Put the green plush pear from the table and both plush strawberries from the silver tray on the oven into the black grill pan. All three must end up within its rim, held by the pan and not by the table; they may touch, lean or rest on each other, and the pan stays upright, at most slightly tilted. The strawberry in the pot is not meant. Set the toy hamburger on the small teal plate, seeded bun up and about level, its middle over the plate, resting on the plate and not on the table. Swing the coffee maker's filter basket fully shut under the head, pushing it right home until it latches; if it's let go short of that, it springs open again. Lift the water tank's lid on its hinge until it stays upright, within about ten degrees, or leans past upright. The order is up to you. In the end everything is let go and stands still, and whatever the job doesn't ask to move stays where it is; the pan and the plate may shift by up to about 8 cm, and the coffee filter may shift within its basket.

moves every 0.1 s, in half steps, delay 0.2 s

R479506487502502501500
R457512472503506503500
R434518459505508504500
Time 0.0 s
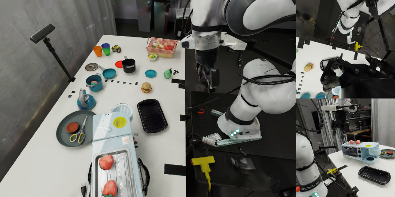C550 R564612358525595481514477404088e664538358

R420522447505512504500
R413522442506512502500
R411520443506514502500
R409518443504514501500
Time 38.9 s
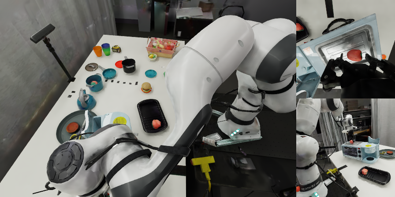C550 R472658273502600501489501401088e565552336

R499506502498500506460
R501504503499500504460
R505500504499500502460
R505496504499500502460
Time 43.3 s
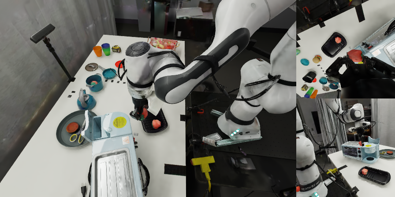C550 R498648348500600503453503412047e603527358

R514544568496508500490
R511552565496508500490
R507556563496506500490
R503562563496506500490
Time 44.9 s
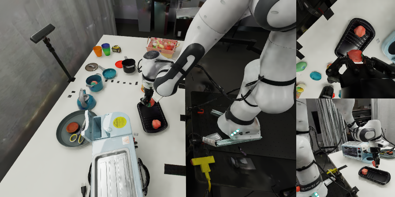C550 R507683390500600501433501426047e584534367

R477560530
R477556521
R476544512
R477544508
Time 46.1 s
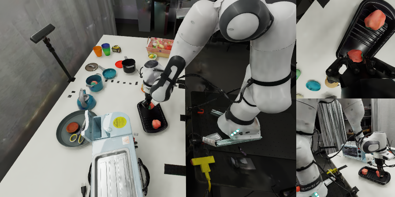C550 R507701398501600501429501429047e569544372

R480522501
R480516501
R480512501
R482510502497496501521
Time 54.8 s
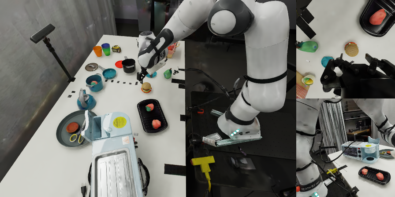C550 R499686443500600500430500428088e571547386

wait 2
R499520502
R499538504
R498554506
R494566509
R490560509
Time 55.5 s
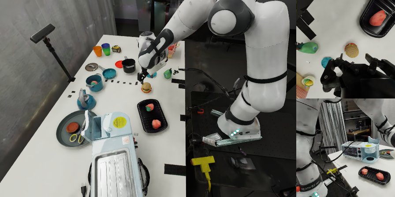C550 R500687442501600499430500429088e571547386

R487558510
R485550511
R483546510
R480542512
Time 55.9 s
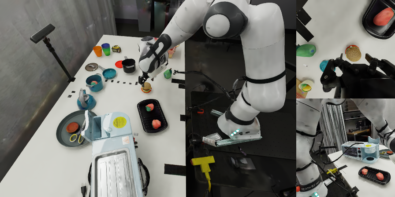C550 R502694442502600499430501429088e568550387

R480534513
R480532513
R480532513
R480534513
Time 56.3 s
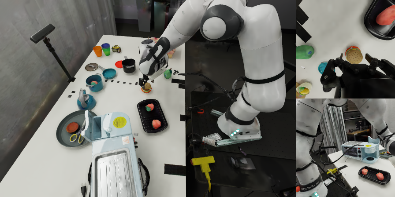C550 R502698442502600499430501429088e566552388

R480534513
R480532513
R480526513
R480522513
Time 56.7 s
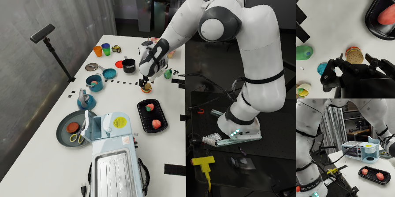C550 R502700441502600500430501429088e565553388

R480518513
R480518513
R480518513500498504460
R484518513501498503460
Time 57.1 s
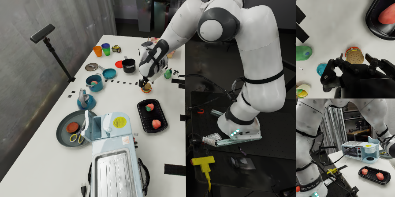C550 R501701442502600500430501429088e565555389

R490514509501498503460
R494508504500500500460
R497502501500500500460
R501502498500500500460
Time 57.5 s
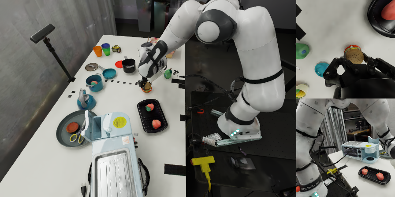C550 R499703444500600500431500428063e564556390

R501502496500500500460
R501502496500500500460
R501502496
R501502496
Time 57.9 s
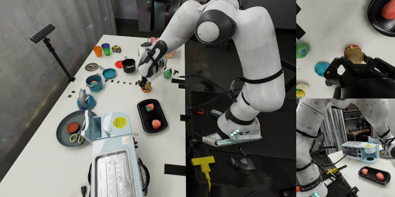C550 R499703444500600500431500428063e564556390

R501502496
R501502496
R501502496
R503502497
R503502497
R503502497
R503502497
R503502497
R503502497
R503502497
R504476506
R507448516
R511438543
R517430567
R524434587
R529444595
R528456597
R525466596
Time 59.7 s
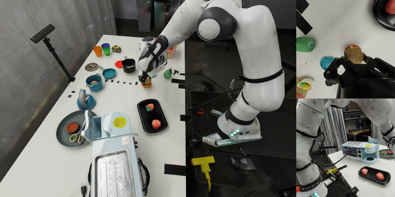C550 R500697453498600501430500428063e566555393

R520478596
R518486597
R511490571
R510490566
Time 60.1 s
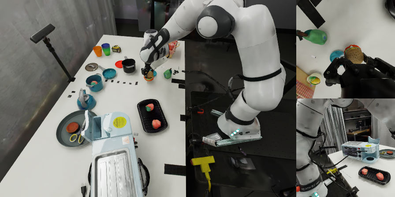C550 R504694469498600501430499428063e568557398

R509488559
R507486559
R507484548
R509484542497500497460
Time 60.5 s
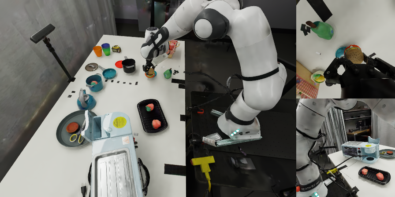C550 R505695477498600501430500428062e568560402

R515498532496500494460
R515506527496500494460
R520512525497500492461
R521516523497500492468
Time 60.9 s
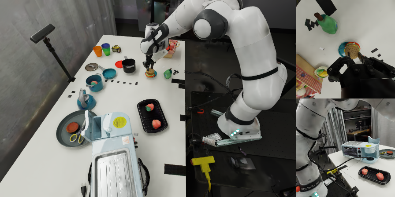C550 R504691483497600502430499428032e569562404

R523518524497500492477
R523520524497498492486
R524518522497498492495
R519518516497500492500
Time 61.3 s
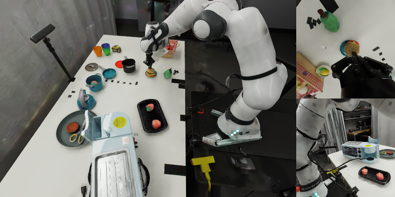C550 R505691486497600501430499428000e569563405

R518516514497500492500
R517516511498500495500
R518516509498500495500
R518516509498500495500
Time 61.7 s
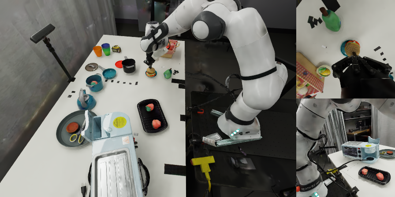C550 R505691487498600501431499428000e569564406

R518516509498500493500
R518516509498500493500
R518514509498500493500
R517498507498500493500
R514482503498500493500
R515470500498500493540
R517458496498500493540
R518452488498500493540
R516446481498500493540
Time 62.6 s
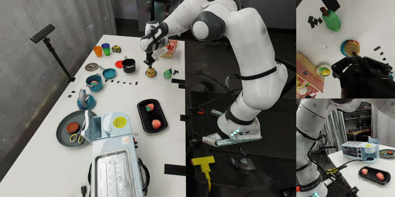C550 R505691487498600500431499428007e569564406

R518450481500500494540
R519456484500500494540
R523462485500500494540
R524468488498502493540
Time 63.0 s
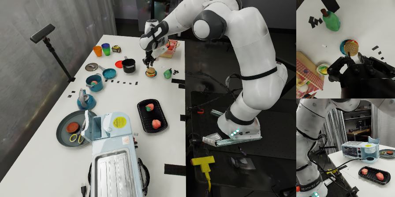C550 R504688486497600500431498428041e569563406

R525470491498502493534
R525470491500502494525
R521470491500502494517
R514478491500500496508
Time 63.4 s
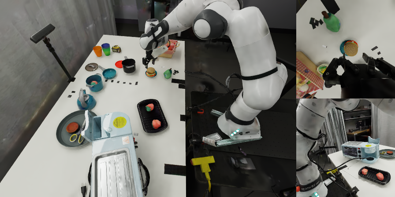C550 R505687486498600500431498428076e570561405

R507488492
R503498497
R501504503
R499508504
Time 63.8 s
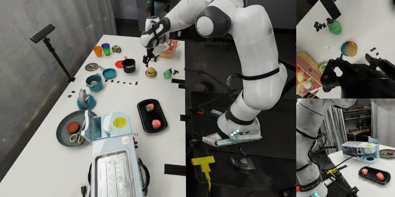C550 R507683484500600499431499427088e571558403

R498506506
R495504507
R495504507
R495504507
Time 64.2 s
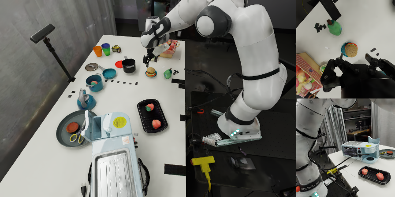C550 R508683484501600499431500428088e571558403

R495504507
R495504507
R495504507
R495504507
R495502507
R496502505
R499500504
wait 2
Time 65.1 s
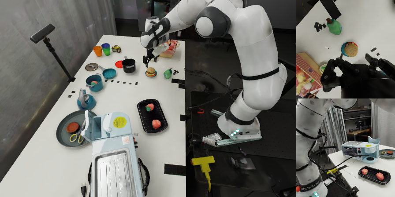C550 R507684485500600500431500428088e570559403

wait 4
R498518506486500499500
R497538514469500496500
R496556516467500498500
R489564517470500499500
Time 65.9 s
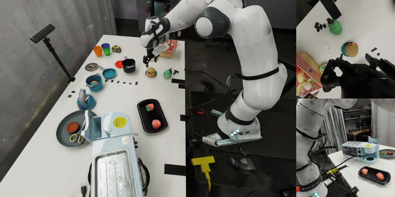C550 R508685485502600497430499428088e570561405

R485554511480498503500
R479548498486496503500
R478536491490494505500
R480528486491494505500
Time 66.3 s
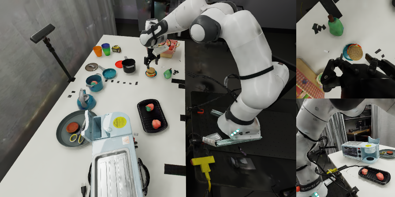C550 R509694488505599486428493430088e569571412

R484522485493496506500
R487514489493496506500
R489514489495496507500
R487514490495496507500
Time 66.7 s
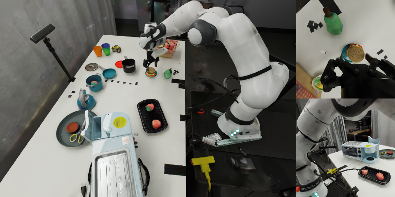C550 R508698487505599484429493430088e568574413

R487518490495496507500
R486514492495496507500
R488514493497496507500
R487512495497496507500
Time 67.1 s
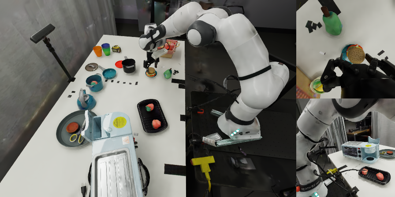C550 R509700486506598484429492430088e568575414

R487508495497496507500
R485506494497496507500
R484504496497496507500
R484504496497496507500
